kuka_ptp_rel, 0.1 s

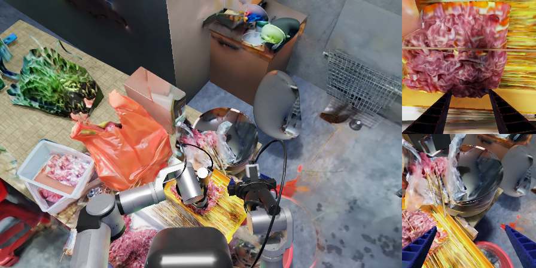R joints -10 -7 -6 -137 -13 88 -92, 433 -224 224, 78 11 -62, 13 -99 -1, 103. L joints -74 22 -64 -80 61 85 56, 382 -30 112, 12 -9 -99, -62 -79 0, 59. Camera 6 -47 1313, 49 -1 -87, -4 -100 -1

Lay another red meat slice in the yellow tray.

L: PTP_REL {A1 0.24, A2 -0.08, A3 -0.18, A4 0.37, A5 -0.26, A6 -0.41, A7 0.19}
L: GRIP(52.6)
